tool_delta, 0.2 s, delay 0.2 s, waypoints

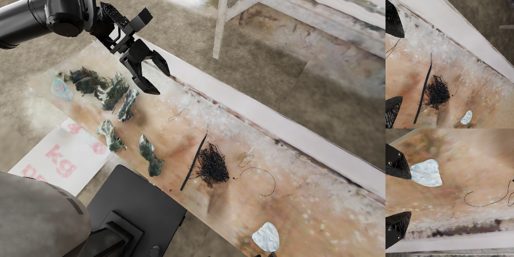R 215 644 -166, 66 60 44, 50 -80 33, 54. L -99 528 361, 61 71 -35, -26 -23 -94, 92. Camera 755, -1 93 36, 100 1 0

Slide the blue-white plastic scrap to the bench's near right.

done
